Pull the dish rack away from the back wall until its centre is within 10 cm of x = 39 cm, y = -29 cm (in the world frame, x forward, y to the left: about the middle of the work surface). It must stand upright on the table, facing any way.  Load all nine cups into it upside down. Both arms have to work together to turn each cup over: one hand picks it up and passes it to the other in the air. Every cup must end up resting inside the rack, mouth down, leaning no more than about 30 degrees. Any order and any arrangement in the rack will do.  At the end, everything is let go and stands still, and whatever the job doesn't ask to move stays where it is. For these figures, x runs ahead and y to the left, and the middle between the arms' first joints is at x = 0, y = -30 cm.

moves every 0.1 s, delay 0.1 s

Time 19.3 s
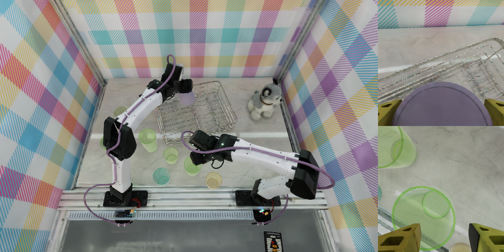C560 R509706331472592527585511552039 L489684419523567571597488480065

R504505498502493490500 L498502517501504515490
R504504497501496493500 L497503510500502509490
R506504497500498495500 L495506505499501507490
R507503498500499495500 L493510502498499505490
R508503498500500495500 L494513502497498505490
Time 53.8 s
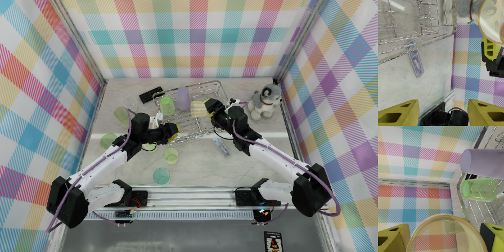C560 R519675379447525581532594492058 L487692350580548536549413507039

R536547565491512449490 L471543471501501552500
R537549563489510448490 L471538473502504551500
R539549561487508447490 L472536475502505550500
R540548559484506447490 L474535480502507549500
R541548556482505447490 L475531483503510548500
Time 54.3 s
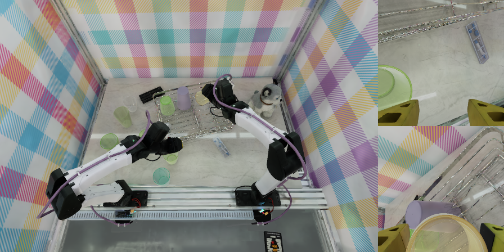C560 R525684406478553582577562481058 L484704338547582534587452496039

R540545551482504451490 L478524492503511543500
R539544545481504454490 L481518498503512539500
R536539536483504460490 L482513501502510533500
R533534530485504466490 L484510500502509529500
R525526522489503476490 L488507498500507521500
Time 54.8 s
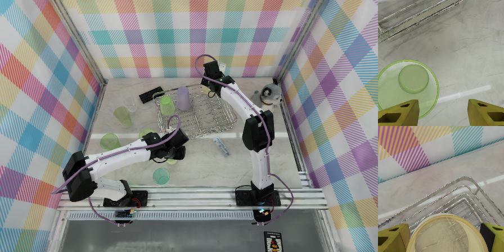C560 R530690431509565576596514477058 L483711337515593534597493478039

R518517520494502484490 L493505497499505515500
R517517511494503489490 L492503497498503511500
R518520505494503492490 L491502496498501510500
R519525502493504493490 L489502496498500509500
R519529501493505493490 L489503496498500509500
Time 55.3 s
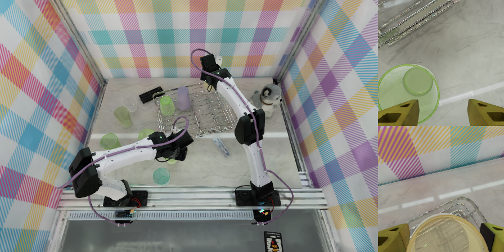C560 R530687436512564576598506479058 L484711337512593534596498473039

R519528501494505494490 L488503496498500509500
R518527502494505494490 L488503496498500509500
R516525502495505495490 L489503496498500508500
R511522500495504496490 L490503496498500507500
R505513498497502498490 L492502497498500505500
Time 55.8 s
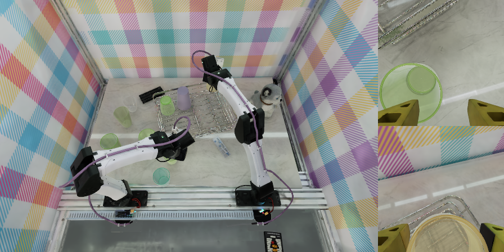C560 R534693437518567572597500475058 L483711337507594534596502473039

R500503498 L494502498499500503500
R499499498 L497501499
R498499498
R498499499
R498497499
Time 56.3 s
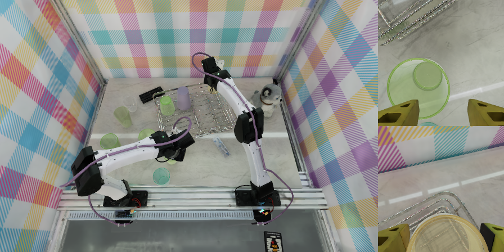C560 R535695437520568571597498475058 L481712336504594533596505473039

R499495500
R499496500
R499495500
R499495500
R499495500
R499495500
R500495500
R500496500
R500496500
R499496500
R499494501
R499494501
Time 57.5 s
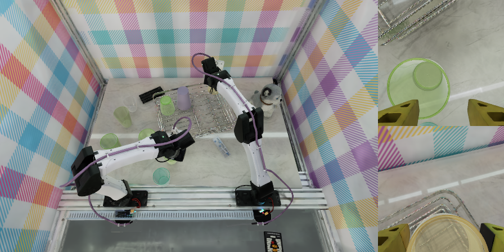C560 R535696437520568571597498475058 L481712336504594533596505473039

R499494501
R500503502498500499490 L504506503500500498500
R502513503495500498490 L508512506501500497500
R500517510498500499490 L510518507501500497500
R497529516499500499490 L511522508501500497500
R496548515 L511525509501500497500
R495554515499500499490 L511526509501500497500
R495557512 L510524509501499497500
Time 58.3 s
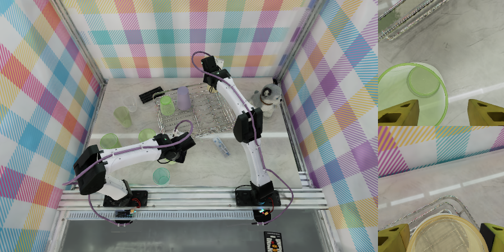C560 R534695439519567572597500475058 L482718337504594533596505472039

R495558509498500499490 L510523509501499497500
R495545509 L506519506500499498500
R495539510 L501515504499499500500
R498544504498500499490 L501510503
R500546499494500497490 L502507503
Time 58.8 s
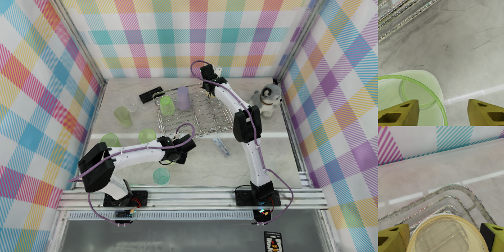C560 R534708439520567571597499474058 L483725338504594533596506473039

R500537500495500498490 L502506502
R499531502496500498490 L502506502
R499531502496500498490 L502506502
R499531501496500498490 L502505502
R500531501496500498490 L502503501
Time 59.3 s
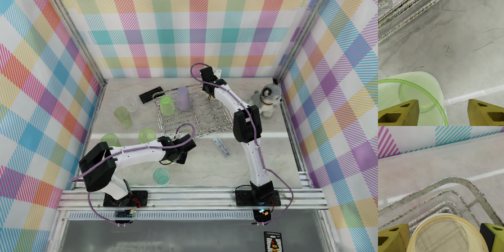C560 R534711439520568571597498475058 L483726338503594533596506473039

R500531502496500498490 L502501500
R500530501496500498514 L502501499500501499460
R500522499497500498510 L501501498499501500460
R500511498498499499509 L501500498499501500482
R501511497497499499500 L500500498499500500495
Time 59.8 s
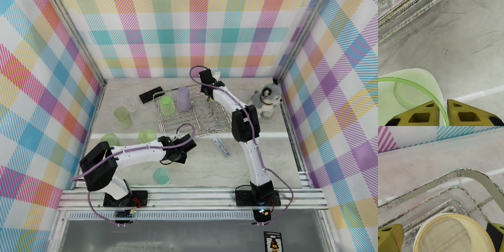C560 R533716440521568570597497474068 L483727339504594533596505473005

R502509497497500499500 L500500499499500500495
R502508497497500499500 L500500499499500500495
R494494493499498502500 L495490491496500500495
R487480489502497506500 L489480484493500500495
R481460477506496517500 L489460480492495487495
R477439464509496528500 L489440478492489475495
